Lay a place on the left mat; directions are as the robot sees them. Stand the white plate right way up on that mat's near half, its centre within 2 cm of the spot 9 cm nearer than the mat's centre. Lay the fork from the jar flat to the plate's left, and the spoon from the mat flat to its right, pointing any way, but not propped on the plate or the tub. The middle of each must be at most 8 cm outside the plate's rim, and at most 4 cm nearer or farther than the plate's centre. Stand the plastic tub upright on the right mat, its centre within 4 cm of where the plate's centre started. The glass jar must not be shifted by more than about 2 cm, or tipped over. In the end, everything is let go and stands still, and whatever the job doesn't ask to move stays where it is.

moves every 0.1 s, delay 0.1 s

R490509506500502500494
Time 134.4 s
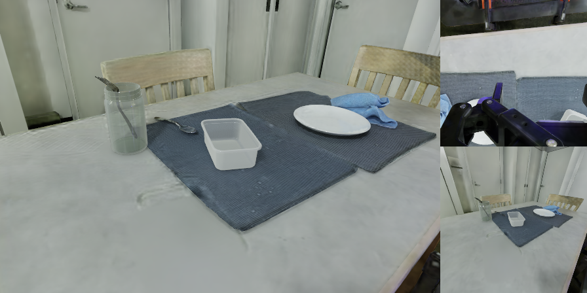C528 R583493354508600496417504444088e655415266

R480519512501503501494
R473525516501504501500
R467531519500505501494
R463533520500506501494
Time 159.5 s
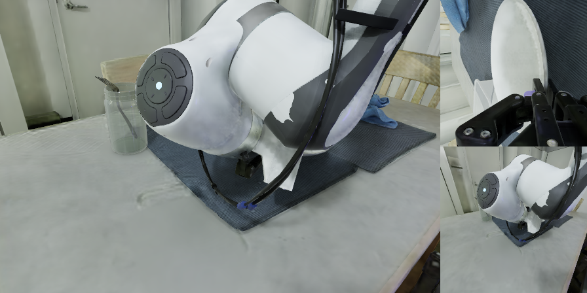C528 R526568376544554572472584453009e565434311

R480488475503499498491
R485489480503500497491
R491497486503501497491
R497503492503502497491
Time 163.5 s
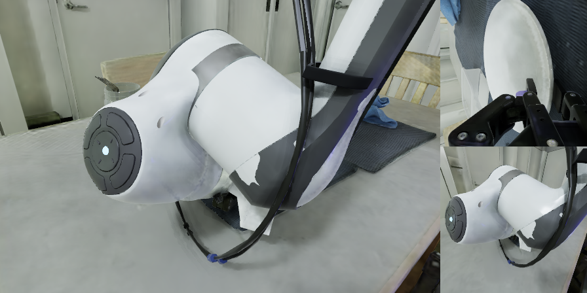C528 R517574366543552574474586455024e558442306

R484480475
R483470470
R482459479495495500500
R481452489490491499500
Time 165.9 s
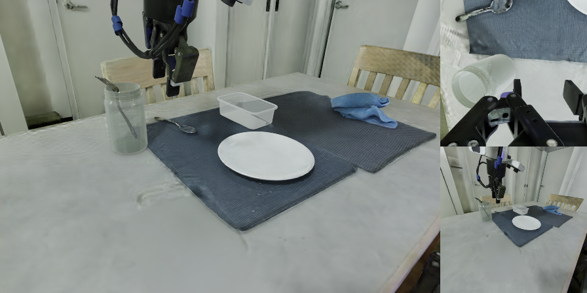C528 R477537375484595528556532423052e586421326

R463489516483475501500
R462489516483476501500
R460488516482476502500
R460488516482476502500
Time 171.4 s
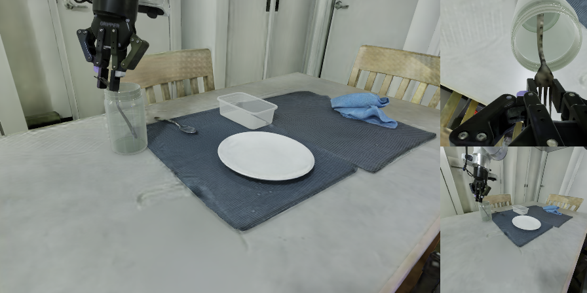C528 R449543384486596475595506470022e566465348

R503499500500501499477
R503499500
R503499500
R503499499
R502499499
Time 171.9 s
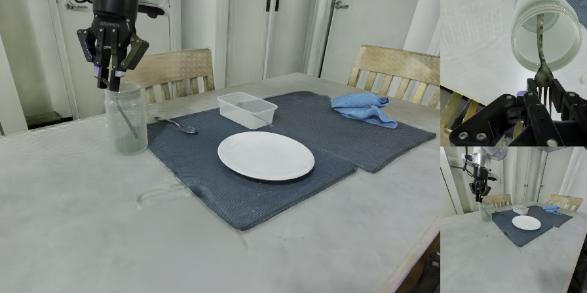C528 R450543384486596475595506470022e566465348

R502499500
hold
hold
hold
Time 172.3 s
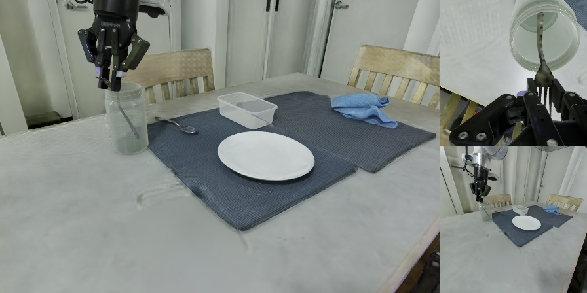C528 R450543384487596475595505469022e566464348

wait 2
R499487499
R498475497
R497455491
R497438485
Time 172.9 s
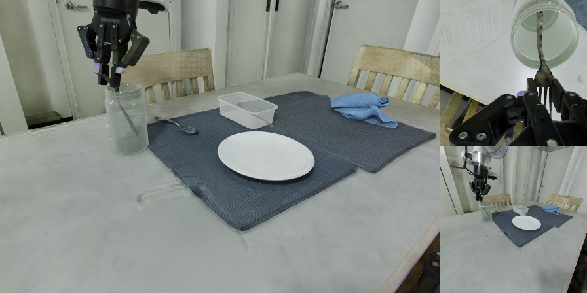C528 R450540384486596476595506469022e566462347

R496427476501499498490
R493422469503499498490
R492426463507501496490
R492432461510503494490
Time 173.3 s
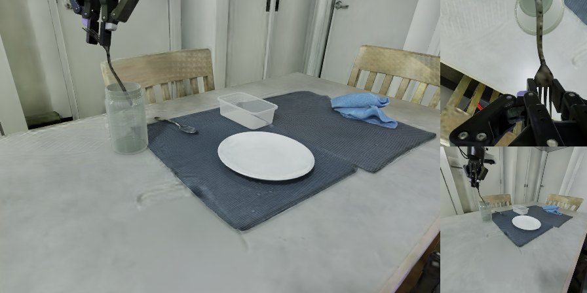C528 R449520380486597479595507469022e567454343

R501458470509510492490
R508481480507517491490
R516504492504522490490
R522518499502524489490
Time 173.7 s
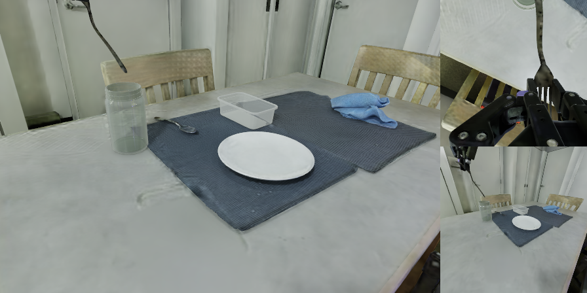C528 R448505371491599490591504458022e566447336

R523523501501525490490
R521523500501525491490
R519522498501525492490
R517520496501525493490
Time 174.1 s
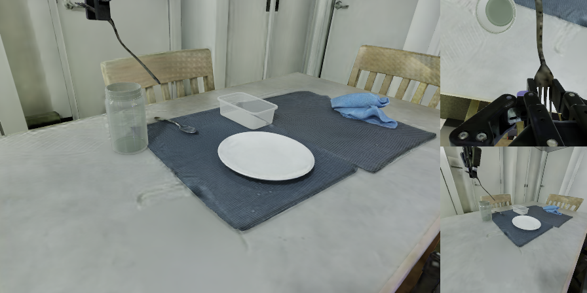C528 R455513372500600493577495436022e568444336

R516520495500526494490
R516520494500526494490
R515520493500526494490
R515520492499526494490
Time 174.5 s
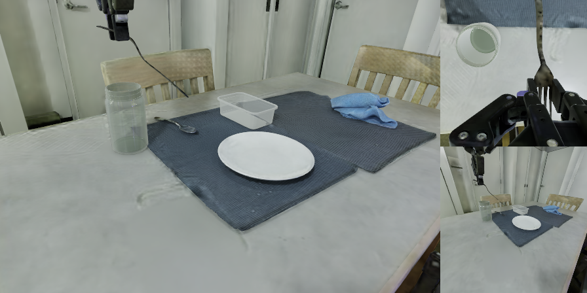C528 R462520374507600494556492417022e569442336

R513519491499525494490
R512519490499525495490
R511519489499526495490
R511520489499526495490
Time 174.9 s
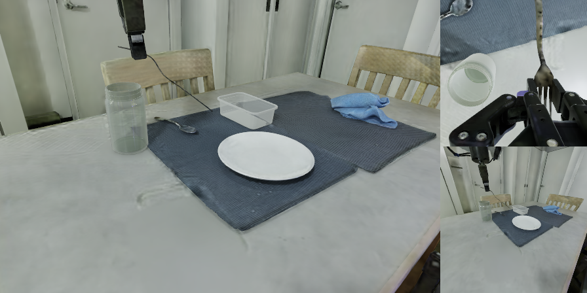C528 R469527375513599493530489405022e570441336

R511520489499526494490
R510520489499526494490
R510520488499525495490
R509520488499525495490
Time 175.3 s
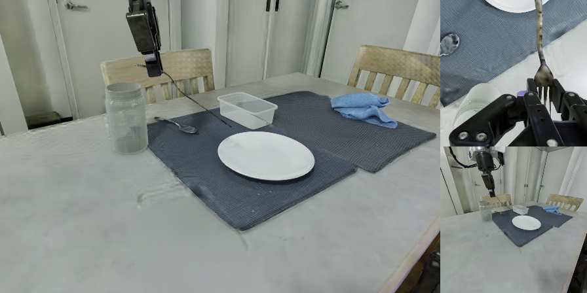C528 R475534376518598490502490401022e570441337

R509520488499525495490
R509520488499526495490
R508521488499526495490
R507521488499526494490
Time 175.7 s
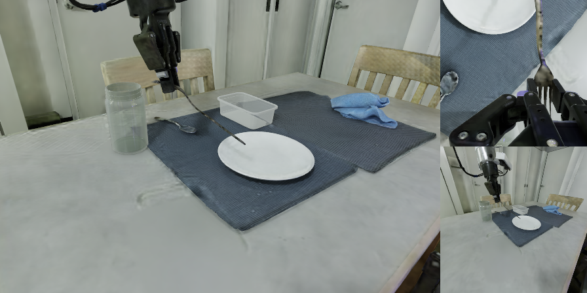C528 R481541376522596486474492404022e571441338

R507522488499526494490
R506523488499525495490
R505527488498525495490
R505531488498525495490
